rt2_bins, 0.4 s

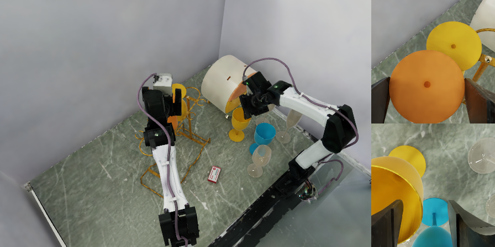R 305 -325 157, 45 -16 -88, -33 -94 0, 46. L 471 7 373, 68 -68 -26, -71 -71 0, 75. Camera -65 369 1153, 43 -37 -82, -65 -76 0

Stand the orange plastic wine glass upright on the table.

0 116 134 168 132 125 130 119 138 132 128 128 128 128 80
